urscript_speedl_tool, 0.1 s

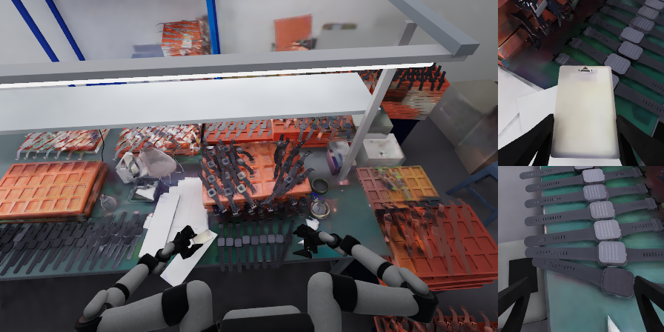R 196 1086 424, -76 64 8, 10 -1 99, 89. L -245 1082 436, 66 57 48, 59 0 -81, 53. Camera 1179, -1 78 63, 100 1 0

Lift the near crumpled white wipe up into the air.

speedl(in_tool([-0.027, 0.008, -0.019, 0.00, 0.00, 0.00]), a=5) # right
rq_move(0) # right
speedl(in_tool([-0.011, -0.025, -0.009, 0.11, -0.03, -0.10]), a=5) # left
rq_move(117) # left
